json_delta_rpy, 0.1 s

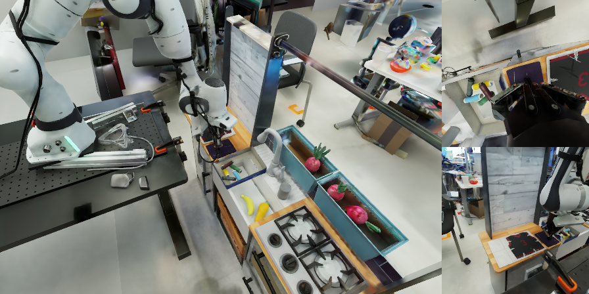R 527 -78 20, 1 -2 -100, 23 97 -1, 1. Camera 272 -754 811, 25 63 -74, 93 -38 0

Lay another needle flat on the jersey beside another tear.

{"arm": {"position": {"x": -1.6, "y": 15.2, "z": 6.2}, "rotation": {"roll": 0.1, "pitch": 0.0, "yaw": -3.6}, "grip": 0.00}}
